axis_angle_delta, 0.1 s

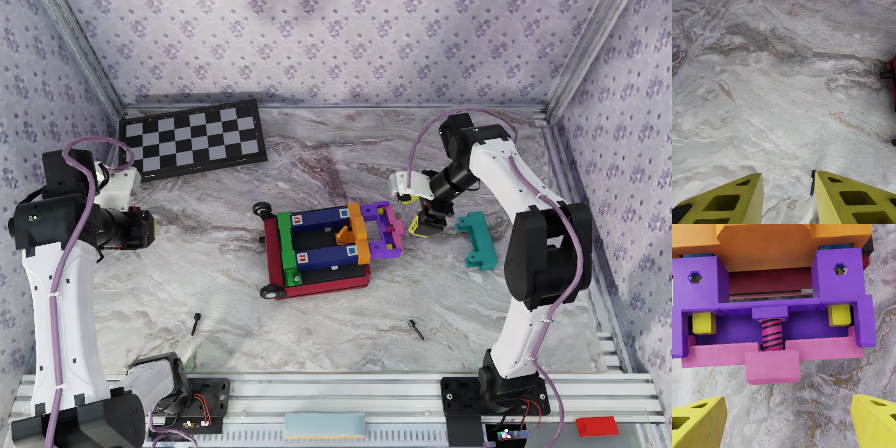R 337 -157 126, -5 52 -86, 99 10 1, 63. L 227 339 255, 46 0 -89, 2 -100 1, 24. Camera -170 -2 953, 50 0 -86, 0 -100 0

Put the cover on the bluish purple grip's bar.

right position: -0.2 -3.9 0.9; rotation: -0.38 0.42 -0.83 19.8; gripper: 6.4
left position: 0.0 0.0 0.0; gripper: 2.4
